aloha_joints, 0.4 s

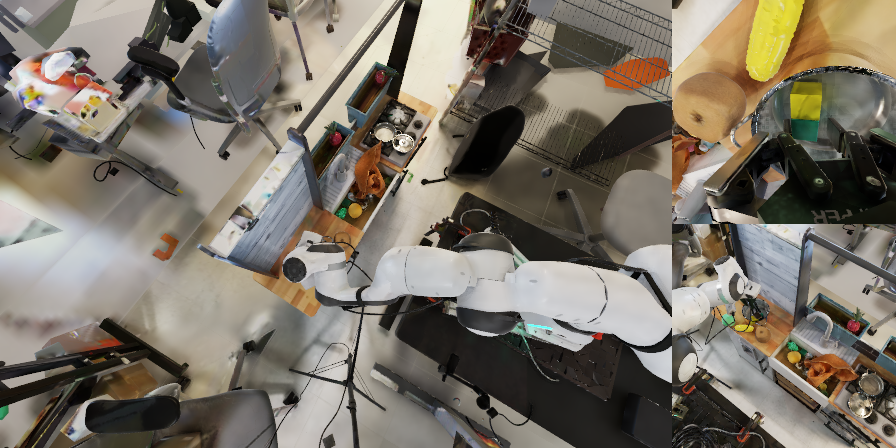R joints 22 86 -2 -43 -23 125 67, 725 212 142, 11 -32 -94, 52 82 -22, 46. Camera 558 315 1152, 14 -22 -96, -85 -53 0
[0.388, 1.496, -0.036, -0.752, -0.406, 2.187, 1.174, 0.52]

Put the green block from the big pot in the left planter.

[0.374, 1.555, -0.030, -0.671, -0.400, 2.185, 1.127, 0.51]
